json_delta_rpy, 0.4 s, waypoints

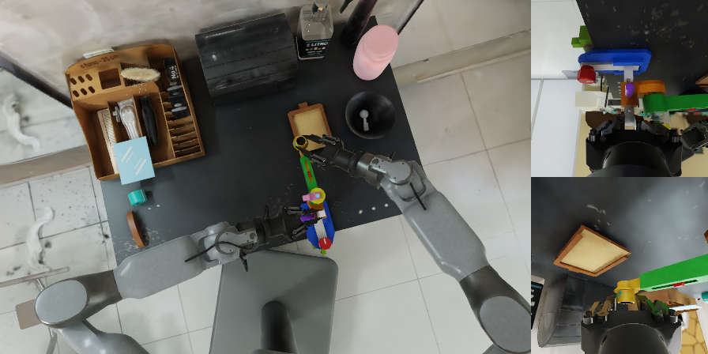R 658 38 103, 32 78 -54, -92 38 0, 37. L 464 -36 119, 36 -85 -39, 92 39 0, 18. Camera 421 114 1150, 12 1 -99, 14 -99 1

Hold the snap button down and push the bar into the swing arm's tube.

{"right": {"position": {"x": -16.3, "y": -9.9, "z": -8.4}, "rotation": {"roll": -1.8, "pitch": 1.7, "yaw": -0.8}, "grip": 0.26}, "left": {"position": {"x": 10.5, "y": 9.4, "z": -5.6}, "rotation": {"roll": 1.0, "pitch": -0.2, "yaw": 1.5}, "grip": 0.05}}
